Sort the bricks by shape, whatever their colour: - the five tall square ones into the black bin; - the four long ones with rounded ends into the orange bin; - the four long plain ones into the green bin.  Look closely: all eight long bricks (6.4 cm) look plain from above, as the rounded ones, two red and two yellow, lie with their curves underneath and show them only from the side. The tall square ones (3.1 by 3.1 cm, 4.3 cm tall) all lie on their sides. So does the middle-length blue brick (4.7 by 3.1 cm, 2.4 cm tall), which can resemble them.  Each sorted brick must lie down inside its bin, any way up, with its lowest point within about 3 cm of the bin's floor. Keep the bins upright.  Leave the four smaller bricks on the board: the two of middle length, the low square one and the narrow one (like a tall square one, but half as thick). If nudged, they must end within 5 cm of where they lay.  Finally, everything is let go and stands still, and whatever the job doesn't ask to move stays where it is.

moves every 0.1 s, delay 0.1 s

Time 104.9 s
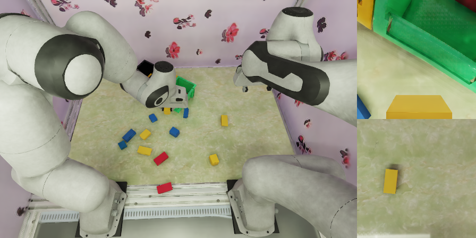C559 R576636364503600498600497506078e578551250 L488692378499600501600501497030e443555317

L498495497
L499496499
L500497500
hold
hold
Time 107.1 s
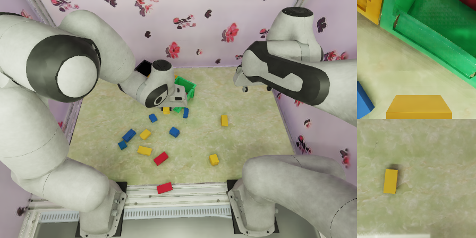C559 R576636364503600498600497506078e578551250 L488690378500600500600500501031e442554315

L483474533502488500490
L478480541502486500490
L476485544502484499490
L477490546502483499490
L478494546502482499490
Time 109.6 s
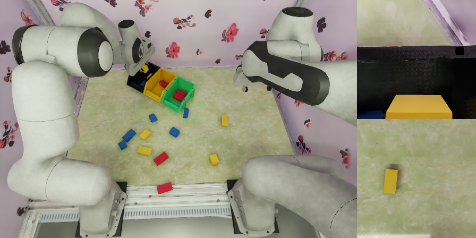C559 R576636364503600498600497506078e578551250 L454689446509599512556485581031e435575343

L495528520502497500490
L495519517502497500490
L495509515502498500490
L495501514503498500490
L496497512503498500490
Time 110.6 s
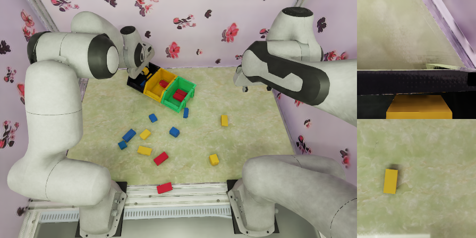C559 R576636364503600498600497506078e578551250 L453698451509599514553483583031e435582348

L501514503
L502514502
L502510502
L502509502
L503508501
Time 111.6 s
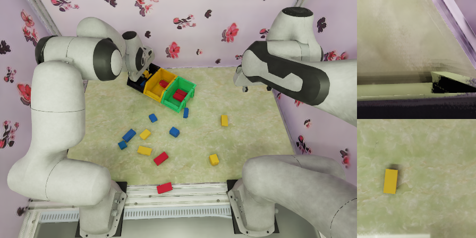C559 R576636364503600498600497506078e578551250 L453705452508599514553484583031e436587351

L503500500500500500508
L502500500500500500507
hold
hold
hold
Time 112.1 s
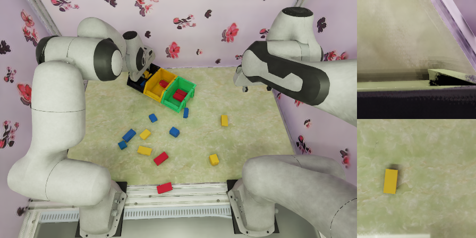C559 R576636364503600498600497506078e578551250 L453705452508599514553483583037e436587351

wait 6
L499489498
L499479496
L500463491500501500500
L500449486499502501500
L503449477498503501500
L505455469497504501500
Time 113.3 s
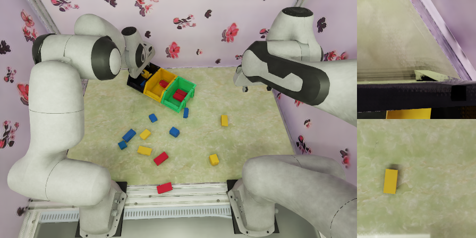C559 R576636364503600498600497506078e578551250 L454697453509598516553481583037e436584349

L509466459497505502519
L513476451497506503519
L517484445497507503509
L520488443497507503500
L520490443498507504500
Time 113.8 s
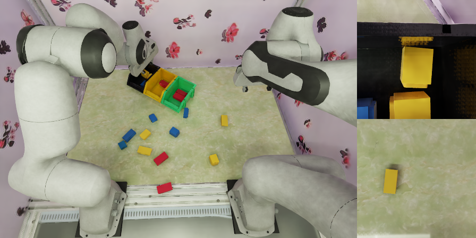C559 R576636364503600498600497506078e578551250 L460688443509599514557483580056e437573341

L520491443499507504500
L519491444499507504500
L518491444500508504500
L517490444500508504500
L517490444500508504500
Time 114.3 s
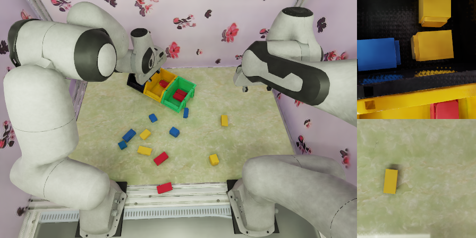C559 R576636364503600498600497506078e578551250 L471687426508599511564486576055e441566333

L518490444500508504500
L519491445500508504500
L519491445500508503500
L519491445500509503500
L519491445500509503500
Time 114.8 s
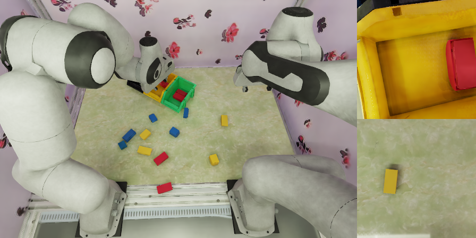C559 R576636364503600498600497506078e578551250 L480687412507599510569488571055e444561326

L518491445500509503500
L518491446500509503500
L518492446500509503500
L518492446500509503500
L518492446500509503500
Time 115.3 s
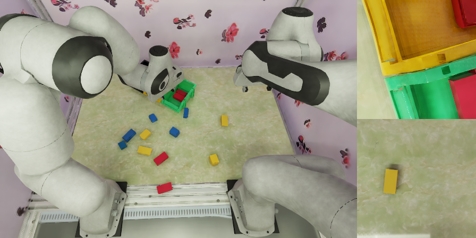C559 R576636364503600498600497506078e578551250 L490686396506600508576491564055e446557319

L517492447500509503500
L517492447500509503500
L516492448500509503500
L516492448500509503500
L516492448500509503500
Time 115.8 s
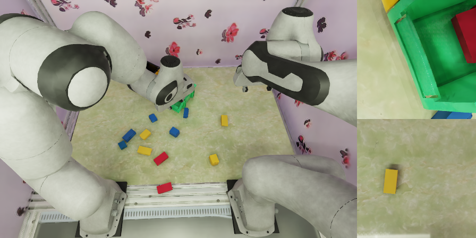C559 R576636364503600498600497506078e578551250 L500685380505600506582493557055e448554312

L515493448500509503500
L514493448500509503500
L514493449500509503500
L513493450500509503500
L513493450501509504500
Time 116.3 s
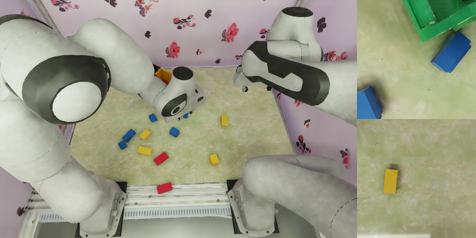C559 R576636364503600498600497506078e578551250 L512685362505600503587494549055e449552307

L512493450501509504500
L512493450500509504500
L512492451500509504500
L511492452500509504500
L511493453500508504500
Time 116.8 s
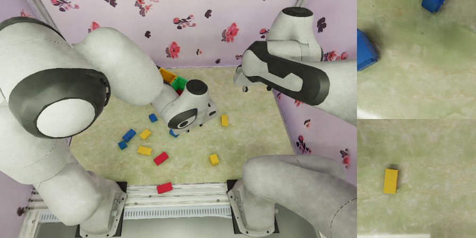C559 R576636364503600498600497506078e578551250 L521684347504600502591496542055e451552302

L510493453501508504500
L510494454501508504500
L511493455501508504500
L512493456501508504500
L513493457501508504500
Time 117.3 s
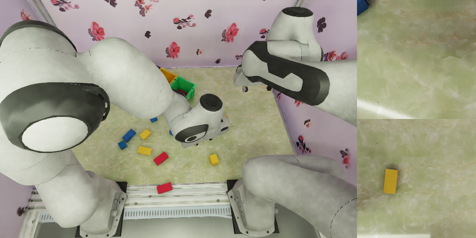C559 R576636364503600498600497506078e578551250 L530684331503600500594497535055e454551298

L506493471501507504500
L505496474502506504500
L504499478502506504500
L504502479502505504500
L504506480501505503500
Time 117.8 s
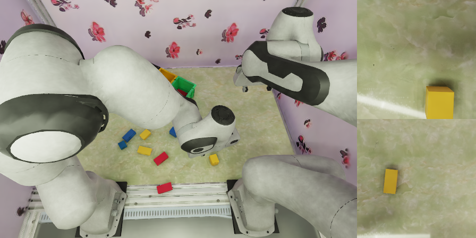C559 R576636364503600498600497506078e578551250 L536683319502600500596498530055e455551296

L503510484501504503500
L501513488501504503500
L500514492501504503500
L499514494501504503500
L499514496501504502500
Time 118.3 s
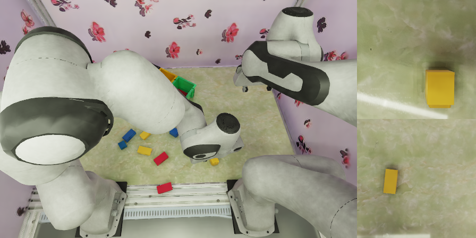C559 R576636364503600498600497506078e578551250 L538685314501600499596499527055e457552296

L499514497501503502500
L499514497501503501500
L498511497501503501500
L498508498502503501500
L497505499502503501500
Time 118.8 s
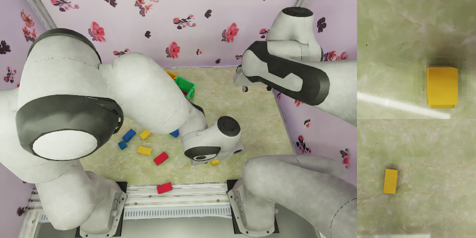C559 R576636364503600498600497506078e578551250 L538688313500600499597500526055e460554298

L497503499502503501500
L497503500502503501500
L497503500502503501500
L497503500
L497503499
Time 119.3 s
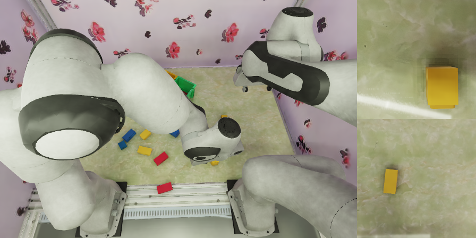C559 R576636364503600498600497506078e578551250 L538689313499600500597501524055e461554298

L497502500
L498501500
hold
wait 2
L503504503
L507508508500499500500
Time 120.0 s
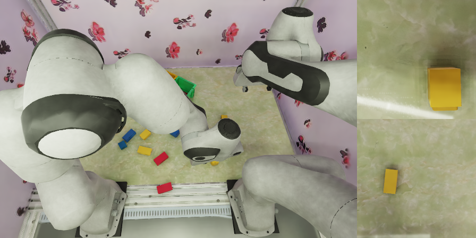C559 R576636364503600498600497506078e578551250 L538690313499600500597501523055e461555298

L511515512
L516520515499498500500
L518525515499497500500
L518527513
L515529509
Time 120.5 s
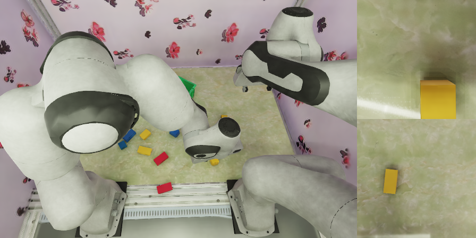C559 R576636364503600498600497506078e578551250 L540695317499600501597501525055e465558301

L513529506
L511520504
L509511503
L508503503
L507499503
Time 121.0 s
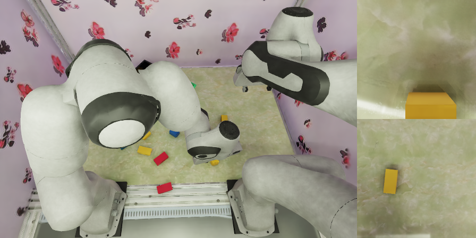C559 R576636364503600498600497506078e578551250 L542703319498600500597502526055e472564305

L506498503
L504499502
L502506501
L500513500
L500516500
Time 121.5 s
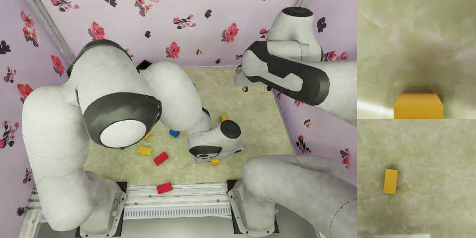C559 R576636364503600498600497506078e578551250 L544703320499600500596501526055e472564306

L501517499
L501513499
L502508500
L502504500500500499460
L501501501500500499460
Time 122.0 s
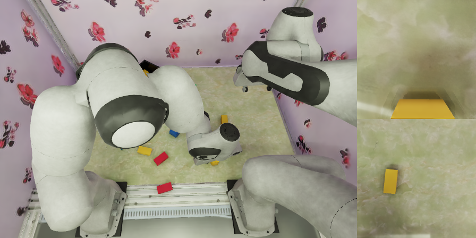C559 R576636364503600498600497506078e578551250 L543708319498600500596502526047e475567307

L501500500500499499473
L500501500500499500482
L500501500500500500482
L500501499500500500482
L500495499
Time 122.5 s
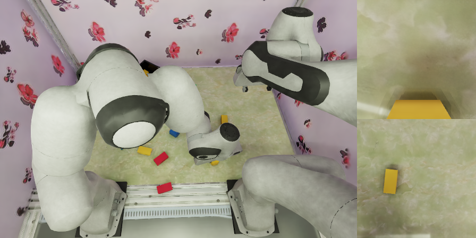C559 R576636364503600498600497506078e578551250 L544708320499600500596501527031e475567306

L500488500
L499476501
L498463501
L493451505
L487443509
L484453507
L482468502
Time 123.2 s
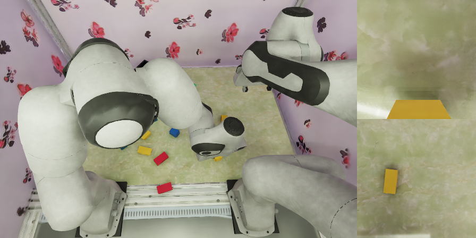C559 R576636364503600498600497506078e578551250 L546698322500600502596499527031e470563305

L483482496497500501490
L486492492496501502490
L488495492496501502490
L490494493497501501490
L491493496
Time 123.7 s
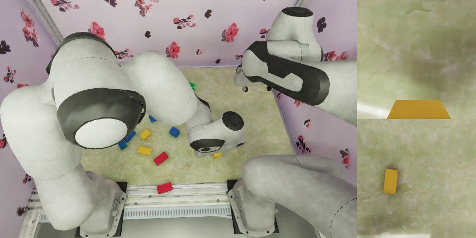C559 R576636364503600498600497506078e578551250 L544693323500600502596500527031e466559303

L493493498
L495494499
L498496500
hold
hold
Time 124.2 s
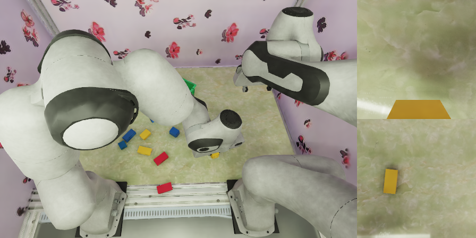C559 R576636364503600498600497506078e578551250 L541691322499600501596500526031e464557302

L502502500
L502502500
L502502500
L502502500
L502502500
L502502500
L502502500
L502502500
L502502500
L502502500
L502502500
L502502500
L502502500
L502501500
L502501500
L502500500
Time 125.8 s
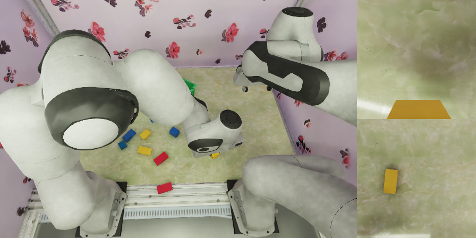C559 R576636364503600498600497506078e578551250 L541691322499600500596501526031e464557302

hold
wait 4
L499496502
L497492504500498500490
L494489508
L490486512
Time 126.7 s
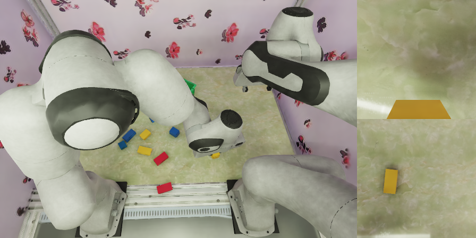C559 R576636364503600498600497506078e578551250 L542691322500600500596500527031e464557302

L481484522501497500490
L473482531501496500490
L465483537502495500490
L460485539502495501490
L457487538502495501490
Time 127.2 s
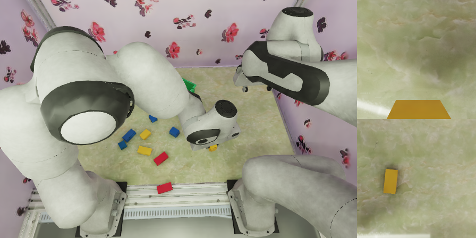C559 R576636364503600498600497506078e578551250 L538689332501600500595499532031e461556304

L458488536502495500490
L459489535502495500490
L460489535502494499490
L460490535503494499490
L461490535503494498490
